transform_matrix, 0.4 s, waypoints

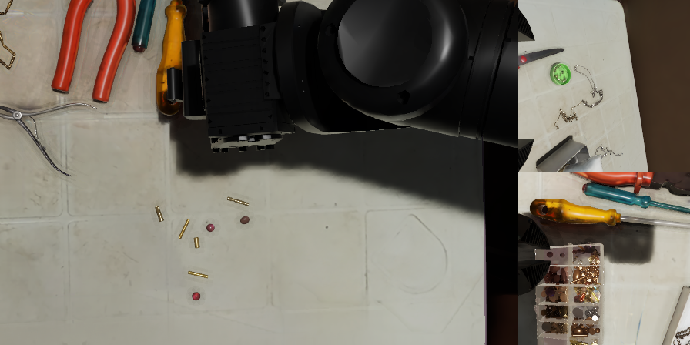R 373 -38 35, -1 0 -100, 6 -100 0, 12. L 471 339 155, 79 -21 -58, -27 -96 -2, 94. Camera 311 -3 727, -1 -9 -100, 0 -100 9
right matrix: 0.998 0.062 -0.006 0.373 0.062 -0.998 0.002 -0.038 -0.006 -0.003 -1.000 0.035; gripper: 0.012
left matrix: 0.557 -0.266 0.787 0.471 -0.168 -0.964 -0.207 0.339 0.813 -0.017 -0.581 0.155; gripper: 0.094

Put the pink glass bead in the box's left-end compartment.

right matrix: 0.998 0.061 -0.005 0.347 0.061 -0.998 0.002 -0.042 -0.005 -0.002 -1.000 0.048; gripper: 0.019
